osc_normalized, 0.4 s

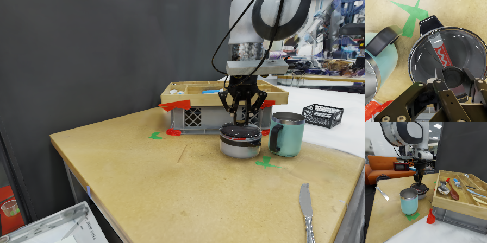R 554 23 99, 0 1 -100, 81 59 0, 31. Camera 323 564 304, 61 -72 -34, -77 -64 -4

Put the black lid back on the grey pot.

[-0.001, -0.001, 0.003, 0.000, 0.000, 0.000, 0.99]
